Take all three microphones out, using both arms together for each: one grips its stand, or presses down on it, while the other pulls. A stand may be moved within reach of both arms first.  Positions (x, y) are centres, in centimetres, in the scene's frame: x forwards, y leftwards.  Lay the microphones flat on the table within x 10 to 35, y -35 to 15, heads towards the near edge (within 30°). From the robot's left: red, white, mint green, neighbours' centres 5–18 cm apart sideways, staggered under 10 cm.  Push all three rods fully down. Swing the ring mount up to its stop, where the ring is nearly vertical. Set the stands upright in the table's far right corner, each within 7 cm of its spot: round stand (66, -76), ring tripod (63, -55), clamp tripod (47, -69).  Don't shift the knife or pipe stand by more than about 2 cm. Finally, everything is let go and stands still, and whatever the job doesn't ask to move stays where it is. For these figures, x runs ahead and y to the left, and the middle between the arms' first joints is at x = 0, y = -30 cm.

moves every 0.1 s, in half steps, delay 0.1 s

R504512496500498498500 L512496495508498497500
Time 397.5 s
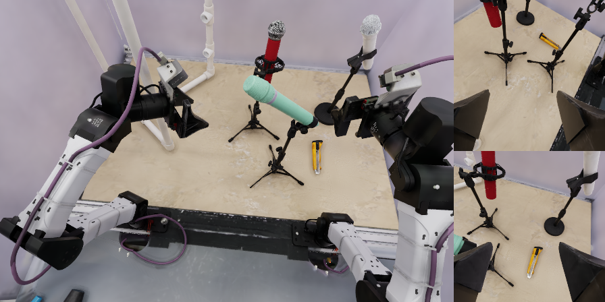C562 R581616349487529595598492516091 L488632354587532539545484412090

R509526491 L525492489514496495500
R504562481506488497482 L552480479528490483492
R495586472512478499482 L572458477543482470492
R457598474520460504473 L583440482550474453489
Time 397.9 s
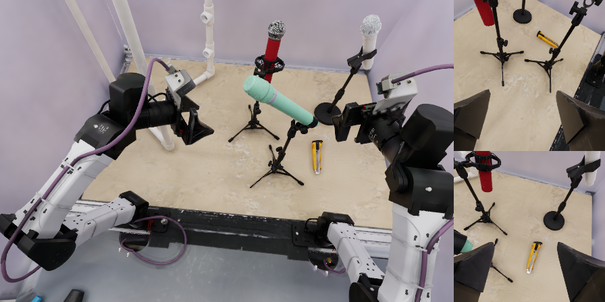C562 R583625347488533594599493515080 L493635349587531538543487411086

R421586478531446511485 L580424496548466437494
R388568483540432516478 L571412511537460426491
R380564484542430522487 L562406518528460419495
R383556475541428526490 L554396515518464414492
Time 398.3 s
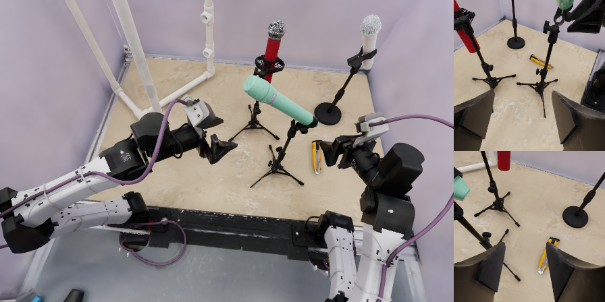C562 R576647343469526592595498532052 L508636340590508544544496410075

R392550469539426526500 L549396509509468411495
R419528470532438521500 L544398502499474410494
R437510470528450515500 L542400496493478406500
R457484476523466508500 L539402490482484403500
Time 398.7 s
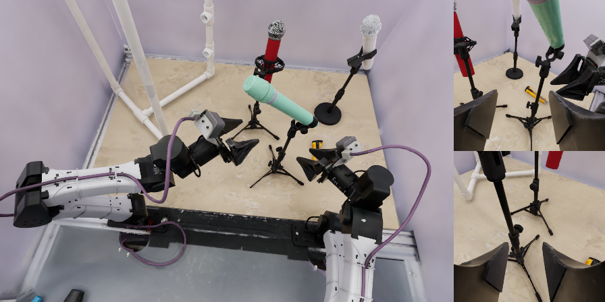C562 R562661340441510580581504559047 L520631339583480553551485415068

R472476483517478504500 L535408488476488402500
R485476489510486503500 L519416490475492412500
R491484493506492501500 L504414496478492424500
R493490495504494502500 L484408502486494439500
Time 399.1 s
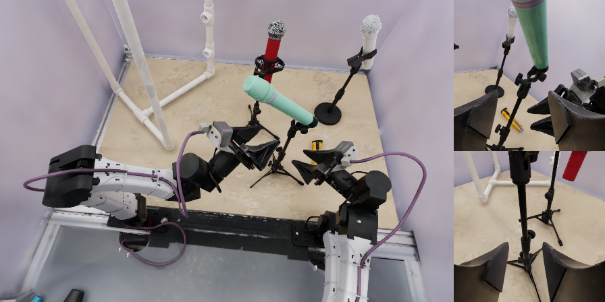C562 R558659338433502574574501567047 L530630336571463559547462420067

R496494496 L478412504491496453500
R496496498 L479434506495498468500
R498498498 L488454503498498478500
L492462501500500484500
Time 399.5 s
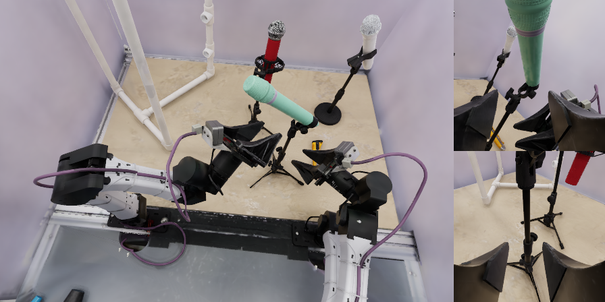C562 R557658337431501573573500569047 L529624336563454563541451423067

L494464501501500486500
L498472500501500490500
L500484500
L502496500
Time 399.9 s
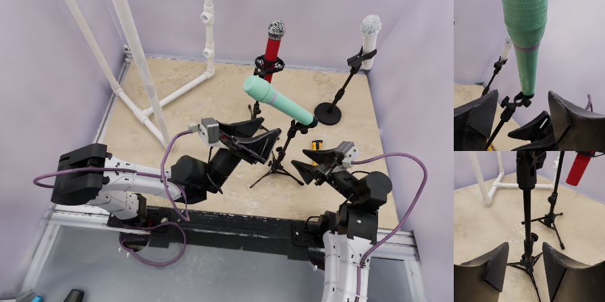C562 R557658337431501572572500569047 L527619336559450563538448423067

L504504500
L504506500
L504506500
L502504500
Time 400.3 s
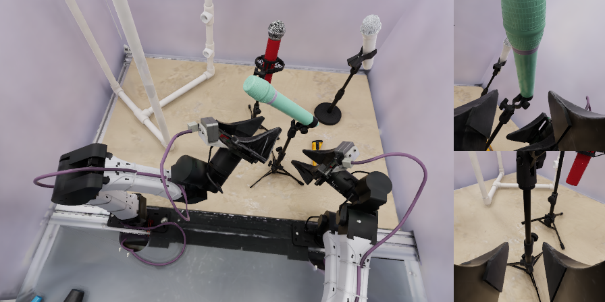C562 R557658337431501572572500569047 L528619336559449563537448423067

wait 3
R495502509 L507498505
R487502515 L511492511
R473502533 L525478526
R463500552 L536470539500502502500
R462498566500510500500 L543468548
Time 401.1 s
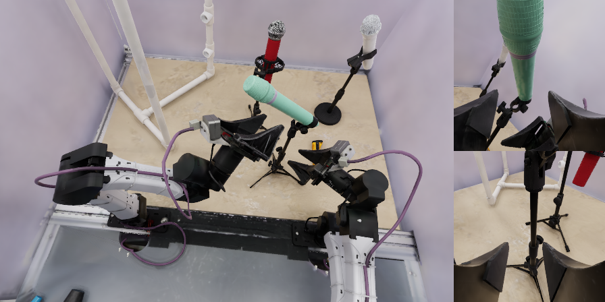C562 R553659337428502569569502572047 L529616337558449564537447424067

R467492576504516500500 L547470546502506504500
R483482568512520499500 L543482530503508506500
R494472557516518498500 L536490521503508508500
R502468540518516500483 L525500508503508508484
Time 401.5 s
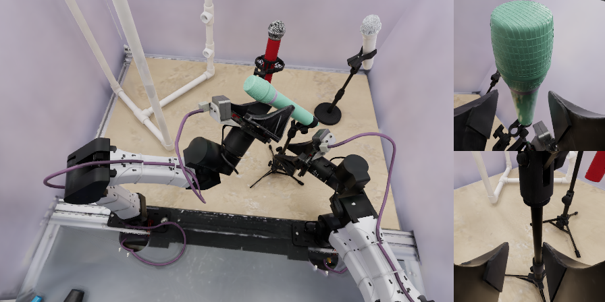C562 R546662344427507568568506573047 L534610344556448565537446425067

R505464526518510500483 L515504505503506506484
R503466514516506500488 L508506503502506504488
R501472510514504501500 L506504503502504504500
R501476508512502499500 L506504503
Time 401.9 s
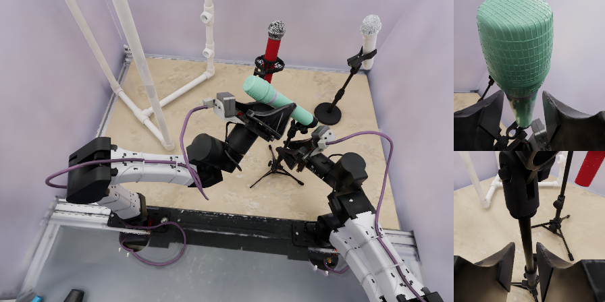C562 R546661348431505572572504569030 L536610345558449564536446424051

R499476508512502499500 L506504503
R499480506510500499500 L504502502
R498484504508500499470 L502502502502502502460
R500488502504500500470 L502500500502502502460
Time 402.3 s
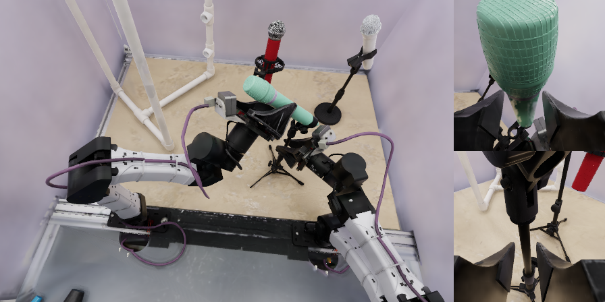C562 R547660349432503573573502568030 L536611346559450563536447423051

R500490500502500500481 L500498498502500500461
R500492500500500502492 L500502500500498500468
R500492500500500502492 L500502500500498500468
R500492500500500502492 L498502500500498500468
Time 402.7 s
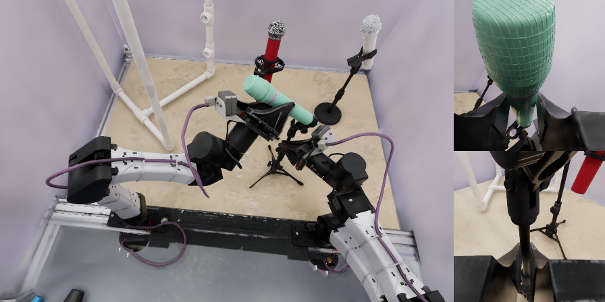C562 R546659349431502573573500569010 L537610345560449562535448423033

R500494500 L490494501
R500496500498500502492 L480486502
R500500500 L462472502
R500504500496500500492 L444460504
R500508500 L416444504
R500512500494500501492 L394432507
R500490500498500502492 L382450506
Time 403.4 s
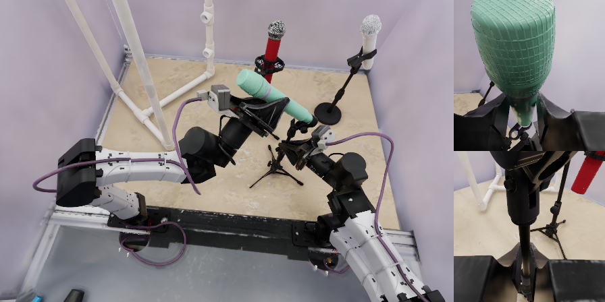C562 R546659349431502573573500569010 L531605346560450562537448423033

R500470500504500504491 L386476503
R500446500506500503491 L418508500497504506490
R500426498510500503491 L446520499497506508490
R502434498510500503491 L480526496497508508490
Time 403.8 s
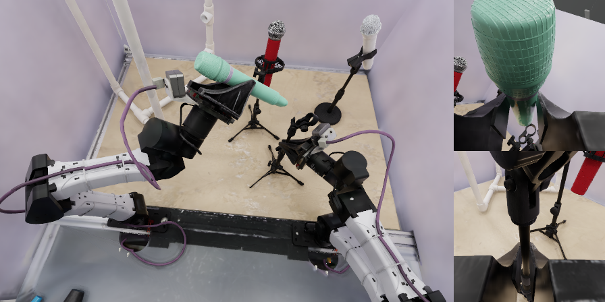C562 R546657349431502573573500569010 L512596348556446563536447423033

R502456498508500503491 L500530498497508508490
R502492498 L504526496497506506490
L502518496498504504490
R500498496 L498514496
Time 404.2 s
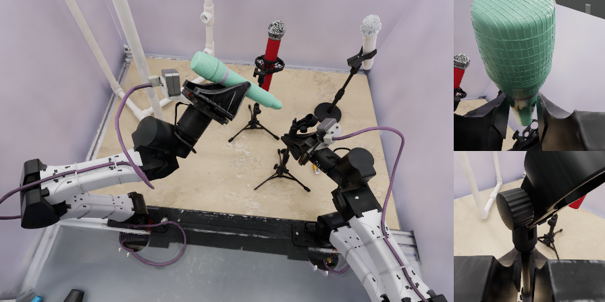C562 R546650349431499573573498569009 L511597348559449563537448423033

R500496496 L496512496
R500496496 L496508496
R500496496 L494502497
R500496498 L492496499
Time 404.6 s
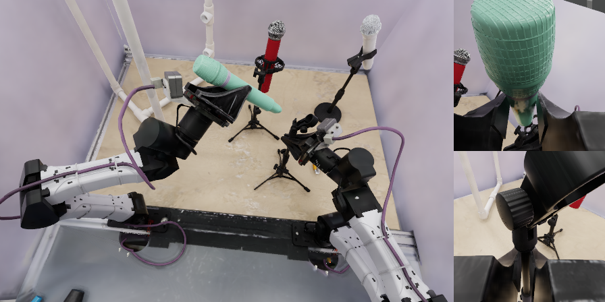C562 R546650349431499573573499569009 L511600348560450562537448423033

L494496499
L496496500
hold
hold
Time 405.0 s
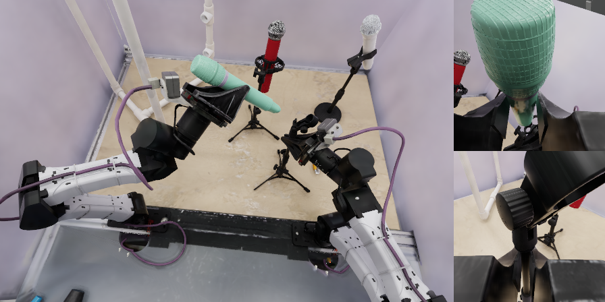C562 R546650349432499573573499568009 L510599347560450562536448423033

hold
R514496501502506500492 L502508500501498508490
R530492501500514500492 L502518498504498518490
R572486499500530500492 L504542496508494541490
R604484498498544500492 L505564493514490563490
R632480497496556500492 L507582493520488580490
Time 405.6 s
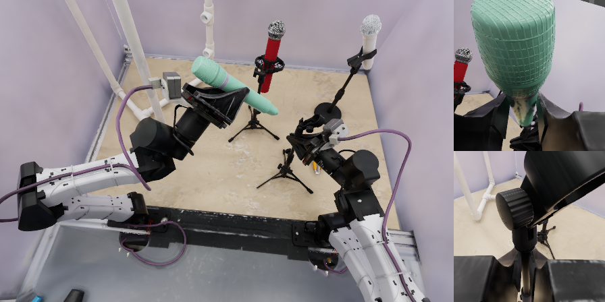C562 R553649349439498579579499561009 L510601347563453562541452422033

R638482492494558501492 L511596493523488590490
R636496491490556503492 L515602492525492594490
R631506487488554503492 L513596491528496596490
R627510483488550505492 L509586487529502594490
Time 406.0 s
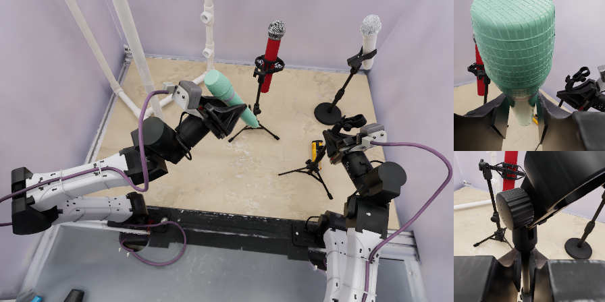C562 R579644349474496596596498526009 L511615347574476563559478422033

R623506484490550505492 L505574485531504591490
R623506486494550505492 L503572486533508589490
R626510491494550505492 L503576486533512589490
R632516493494552505492 L505582489533516589490
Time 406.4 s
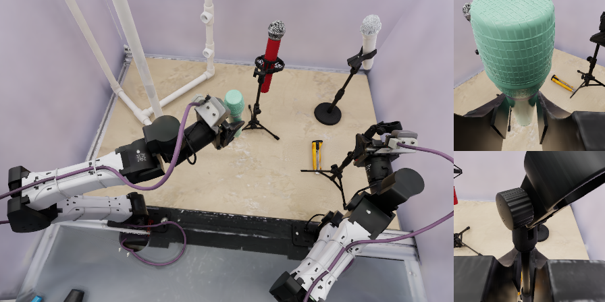C562 R602645345508499600600500492009 L512627345580502560559514420033

R642516494498556502492 L505584489533520589490
R634522495500554498492 L503580488533524587490
R626528493501552494492 L503574488533528585490
R588550495501536494492 L503572488530532583490
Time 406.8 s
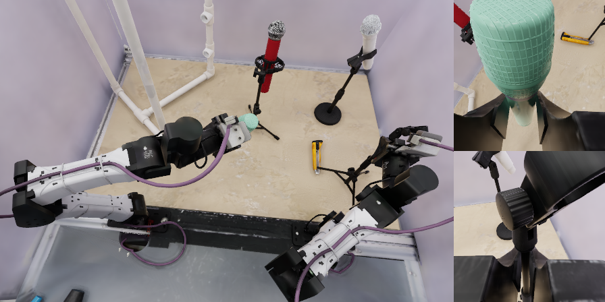C562 R621647344532503595595503468009 L513642343579530554538545419033

R556566494499524494492 L503570488530536581490
R530568495500514496492 L501570488528540580490
R521580494496512500492 L501570486528544580490
R518584494492510505492 L501568486526548576490
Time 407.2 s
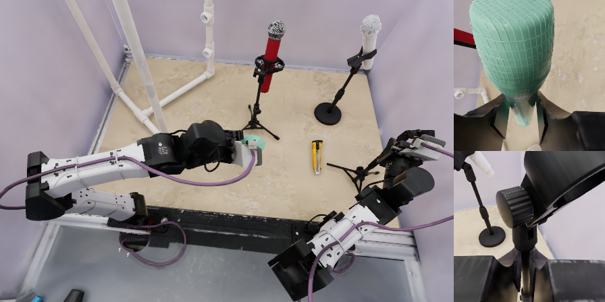C562 R628650344540497592592500460009 L514655342570555546503562421033

R515588492489510507492 L503568486524550576490
R515586492487510511492 L503568486519554574490
R513582493485510514492 L505568487517556573490
R513582493483510516530 L505568485513560571490
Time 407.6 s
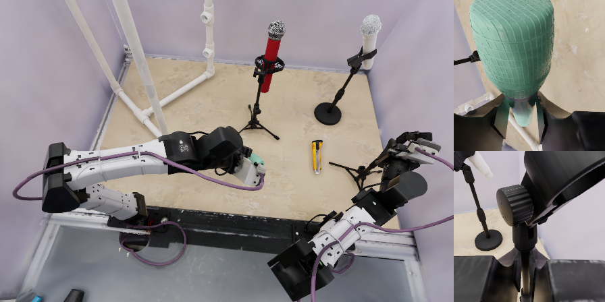C562 R628651344540492591591498459009 L513667340557573538468562428033

R513582493483510516530 L503570486511564569490
R513582493481510516527 L502570484507566568490
R510572495483506516500 L500572484505568568490
R501556486487504513500 L500572484499570566490
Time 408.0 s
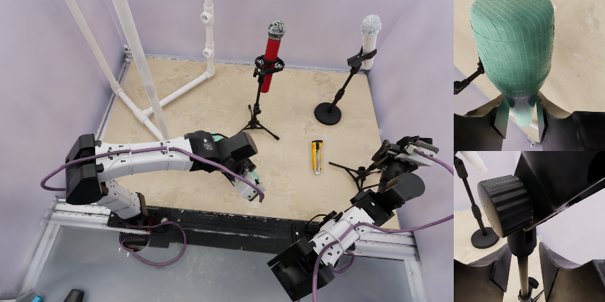C562 R630655343544495590590498456038 L513682339535590526428543445033

R492534477491502509500 L500574484497572567490
R473522450493500509506 L498574482492572563490
R459512430493496509506 L496576480488572561490
R432504444495480511507 L492582483489558549490
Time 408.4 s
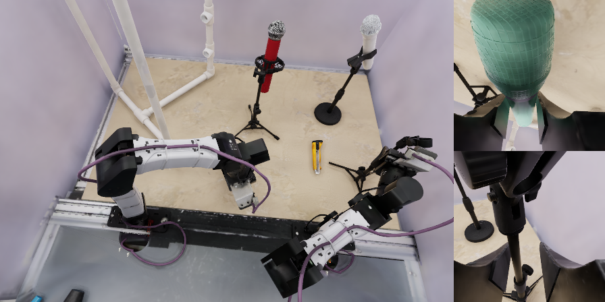C562 R631658338549498587587498451041 L514694337513598515406517470033

R407502473495464511500 L492586485492546537490
R373504535495434515500 L491580487496530524490
R347492576497414512500 L491576489497520514490
R337482597499408510500 L493566491499514510490
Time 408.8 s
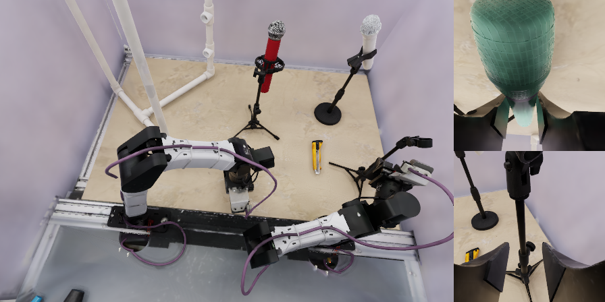C562 R622660333541501591591499459046 L514706336499600509401501487033

R343478594501414508500 L495552492501510508490
R361476582501428506500 L499534494501508506490
R377470579502440502500 L497520494501508508490
R379458580508446497500 L493514493501508508524
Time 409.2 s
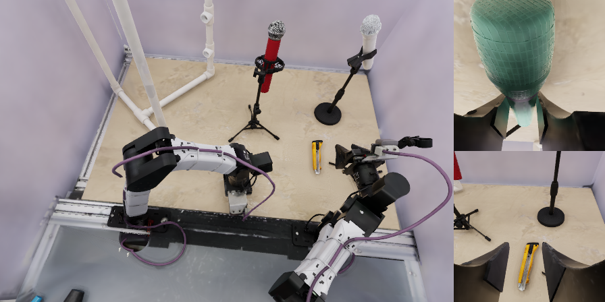C562 R594663349490507599599506510046 L514712336500600509401501489033

R378446585514448497500 L489514491499508510524
R376436589520454494500 L487514491499506510523
R377430593524458496500 L485514489499506512500
R375422597530464497500 L485498491499506512500
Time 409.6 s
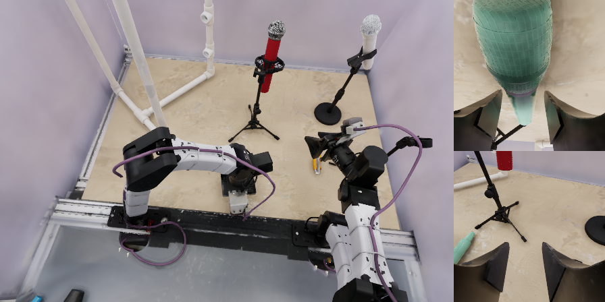C562 R572666361458513590591510541046 L514713336500600509401501490056

R373416601532468499500 L485480493499504510500
R378414603534474501500 L490440497501504508500
R380412602534478501500 L496402500
R408410584536484502500 L504360502
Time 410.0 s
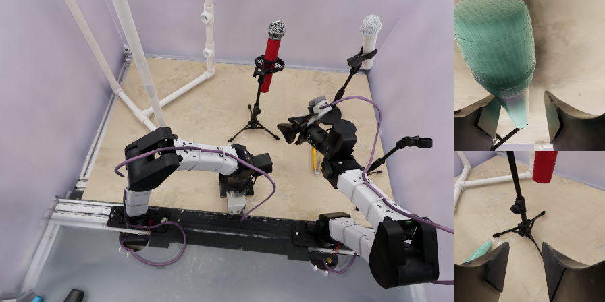C562 R551667375441515579581509558046 L512712335495600508400496491056

R432416565533490505500 L502334502
R464426540529496505500 L492348499
R480432522525498506500 L484376498
R487440513520498504500 L473426495
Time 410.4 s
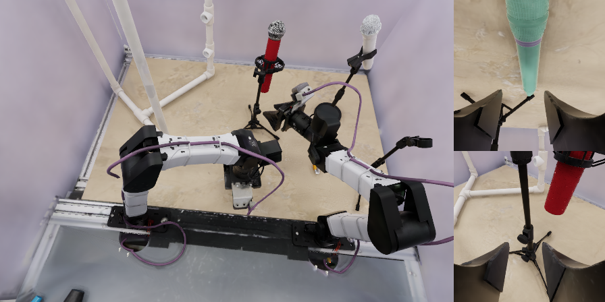C562 R541663383437511577578506563046 L516695336498600509400499492056

R491444509519496504500 L475456494
R489446509519496504500 L481468496
R489446507517496504500 L490468499
R489452507517496504500 L496468500
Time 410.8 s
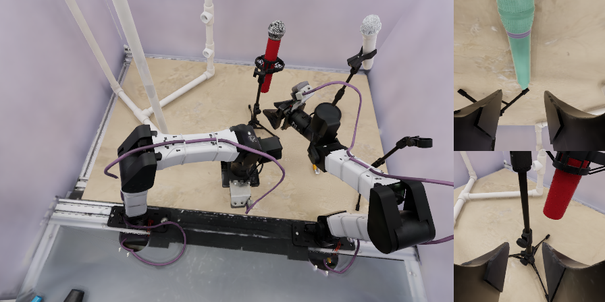C562 R541661384438508578578504562046 L513690336494600508400495492056

R492468503510496503500 L498468500504500496500
R496488498 L500470502503500494500
R498498496 L502474502503500494500
R498502496 L500484502
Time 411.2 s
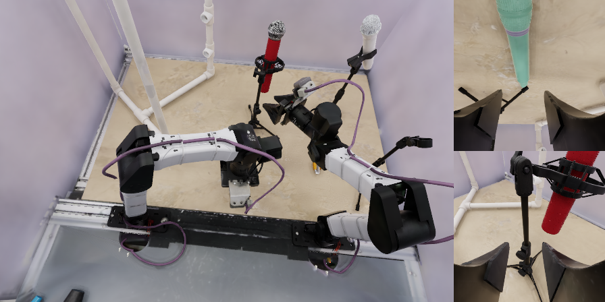C562 R540655385437502578578501563046 L513687335495600508400496492056

R498504496 L500494502
R498504496
R500504498 L500504502
L502504500
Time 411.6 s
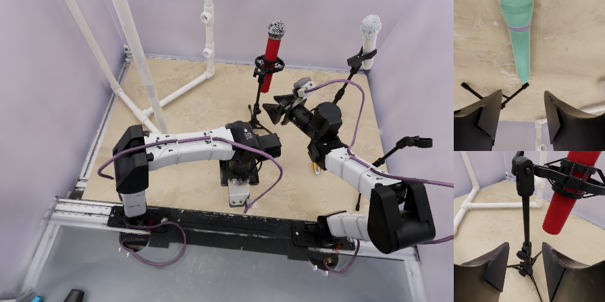C562 R540655385436502577577501564046 L513685335497600509400497492056

L502504500
L502504502
L502504502
L502504502
L502504502
L502504502
R495502507 L502504500
R487502515 L502504500
R473502533 L500504500
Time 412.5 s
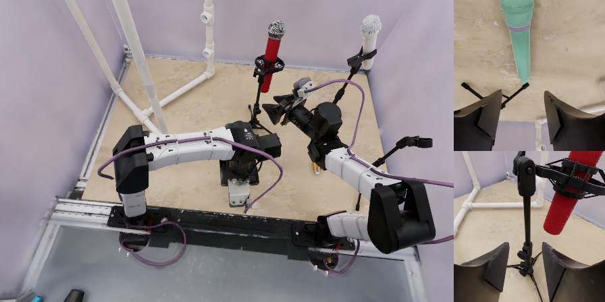C562 R540655385436502577577501564046 L513685335497600509400497492056

R461502548 L500504502
R455502557 L500504502
R458498560 L500504500
R471492551502506500500 L500504500
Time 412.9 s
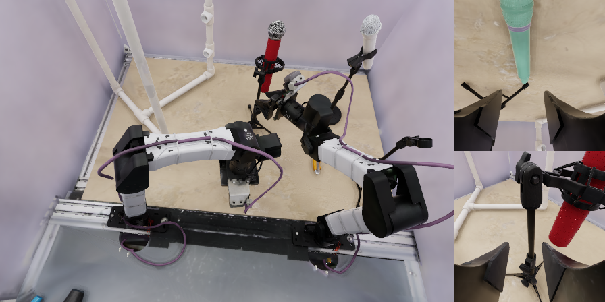C562 R533656391434504575575502566046 L513685335497600509400497492056

R480490540504508502500 L500504500
R492492525504508502484 L498504500
R498496516502506500484
R499496512502506500488
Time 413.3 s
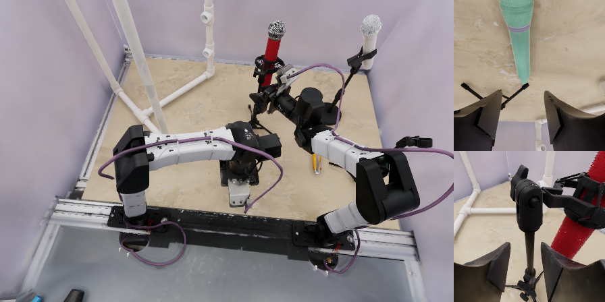C562 R530656395434504575575502566042 L513686335496600509400497492056

R501494510
R501500510
R501502508
R501502508
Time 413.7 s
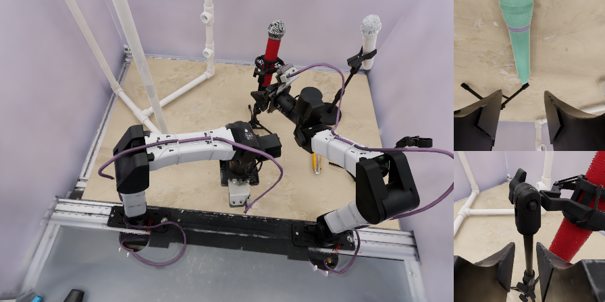C562 R530655396435503576576502565030 L513686335496600509400497492056

R501500506502502500470
R500496504502500500470
R500494502502500502481
R496494498502498502491
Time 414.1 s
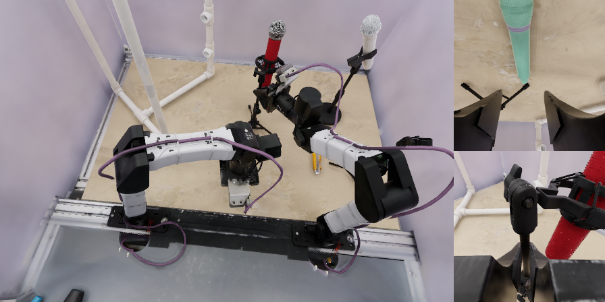C562 R530656397437504578578501563010 L513686335496600509400497492056

R496494498500498502491
R498496498500498502491
R498496498 L503496508497492494500
R498494498 L508490515495484488500
R496494498 L519476532487466475500
R498496498 L529462549480450460500
R498474500506498503491 L540446562473438448500
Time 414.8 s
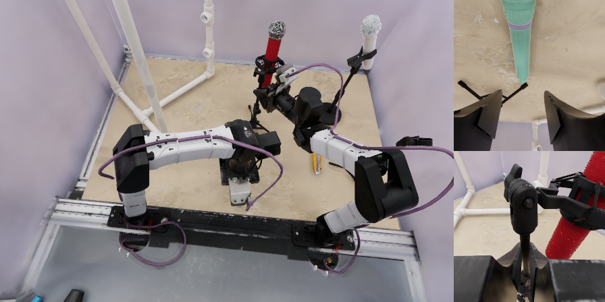C562 R530656397437504578578501563010 L513685338498600507401500485056

R496452500511498505491 L547438564468434441500
R498420500513498505491 L550428557466434437500
R498388498515498507491 L552424553464434437500
R511376491517490504491 L550416555461434436505
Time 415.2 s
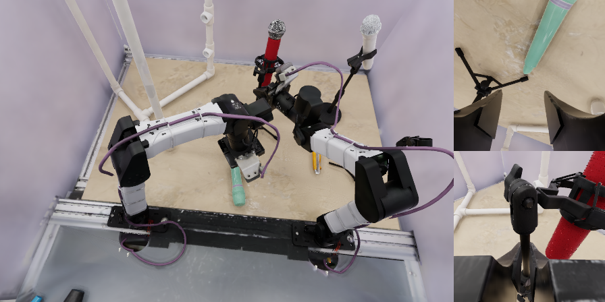C562 R530655397437505577577502563010 L516679349519598499413516453056

R524370480519484504491 L550408559459434434505
R548396461518468502491 L548406562457436432505
R569424451516456502491 L547402564455438432500
R577452442516444500491 L549398565455440432500
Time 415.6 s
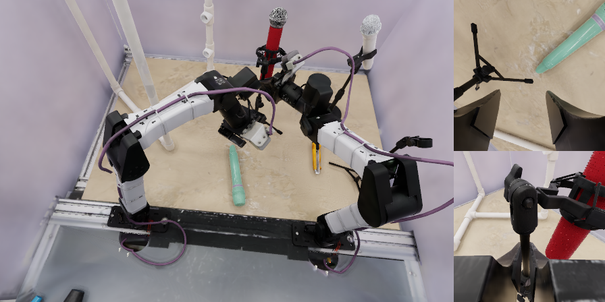C562 R531647397432505573573502568010 L519671359541591495436525427061

R570470433514434499491 L551394569455442430500
R547484427514434499491 L554392575455444430500
R531498431514438499491 L552392577453444428500
R513518450514454499491 L554386583454446426500
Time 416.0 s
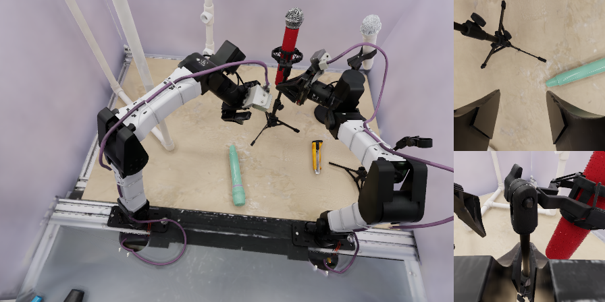C562 R546645392416503554554504584010 L522659372567574498475520405062

R502534464512470499491 L555380587456448426500
R497538474510482499491 L559372593458450424505
R500544480506492499491 L564368596462450421505
R501538488502496500491 L566370598464452421500
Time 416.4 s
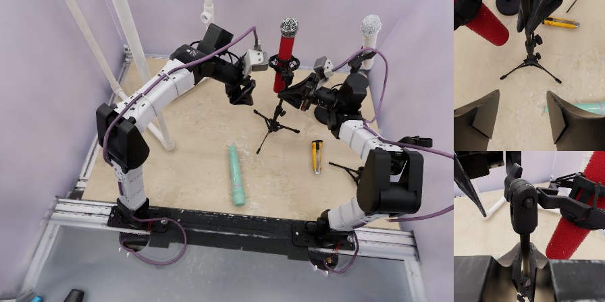C562 R546649388409501541541502591010 L526650384582557506505503400063

R503532490500500498491 L568370600468452421500
R503520492 L558386583477462432500
R505512491 L545400568486470443500
R505510493 L525414548498480460500
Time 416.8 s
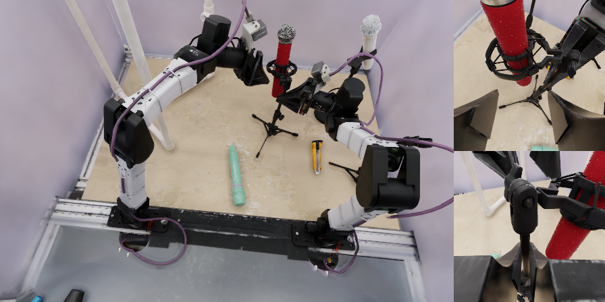C562 R546654387408502538539504592010 L535641398592532521529476407066

R505510493 L511422533505488471500
R505510493 L504434522510494479500
R507510493 L502444520512496483500
R505508493 L500448518513498485500
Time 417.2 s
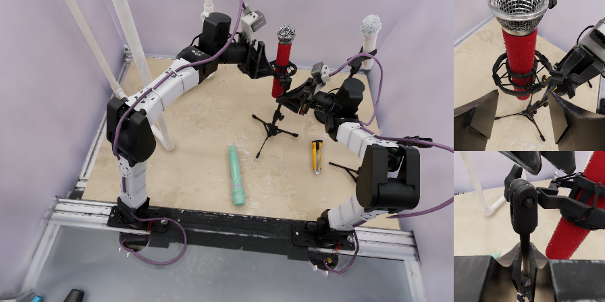C562 R546654387408502538538504592010 L537637400593525525533469411066

R504502496 L500450518515498486500
R504500496 L500456516513498489500
R504500498 L499466510511498493500
R504500500 L499480506508500495500
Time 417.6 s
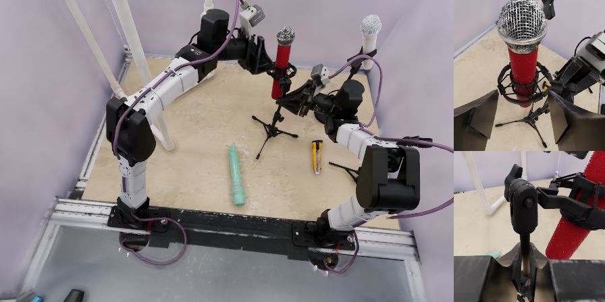C562 R546655386407502538538503592010 L538632402594520528532471410066

R504500502 L500496500
hold
L500504498
L500506498
